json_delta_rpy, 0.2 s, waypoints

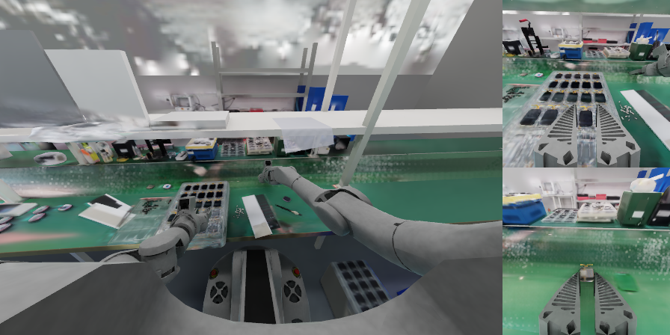R 570 -61 20, 79 12 -60, 14 -99 -1, 34. L 205 237 104, 85 6 -53, 9 -100 2, 46. Base. Camera -239 23 594, 86 -1 -52, -1 -100 -1

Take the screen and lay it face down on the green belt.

{"right": {"position": {"x": 0.8, "y": -0.3, "z": 0.6}, "rotation": {"roll": -0.2, "pitch": -0.1, "yaw": 0.0}, "grip": 0.23}, "left": {"position": {"x": -2.6, "y": -0.4, "z": -5.1}, "rotation": {"roll": 0.4, "pitch": 0.3, "yaw": 0.2}}}
